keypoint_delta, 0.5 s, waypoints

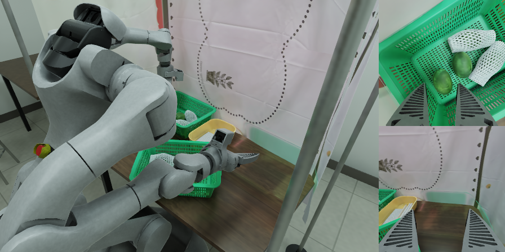R 184 561 676, 59 37 72, 77 1 -64, 119. L -125 690 1229, 0 100 1, 22 1 -97, 73. Camera 782, 0 56 83, 100 0 0

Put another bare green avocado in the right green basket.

L498561497499499504497500491
